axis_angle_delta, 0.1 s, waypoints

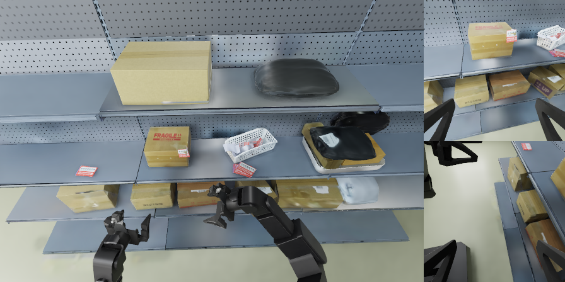R 590 19 184, 17 80 -57, 98 -21 0, 99. L 592 283 174, 92 -24 -32, -25 -97 0, 99. Base. Camera 230 28 925, 68 -5 -73, -9 -100 -2

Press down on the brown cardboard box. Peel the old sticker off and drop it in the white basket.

right position: 0.0 0.0 0.0; rotation: 0.11 -0.74 0.66 0.7
left position: 0.0 0.1 -0.1; rotation: 0.82 0.42 0.39 0.1
base: 0.5 -0.1 0.1
